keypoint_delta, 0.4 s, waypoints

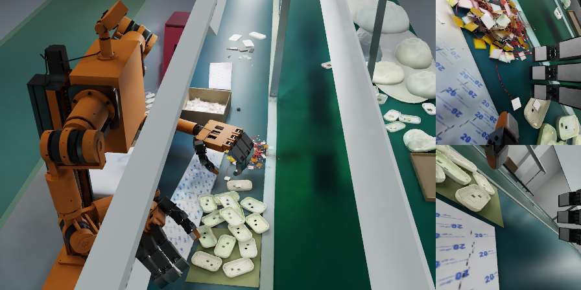R -96 1171 1143, 78 61 -10, 38 -35 86, 114, tips -129 -30 147, -226 -162 111, -204 -195 108, -177 -221 95. L 27 1232 1631, 1 100 10, 97 -3 25, 58, tips -132 57 131, -151 123 128, -126 150 128, -102 175 116. Camera 1271, 0 56 83, 100 0 0

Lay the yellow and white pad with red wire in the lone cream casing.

R500500500500500500500500500t500500500m500500500r500500500 L503514497490501500511501504t500501499i510491500m510491500r509491500
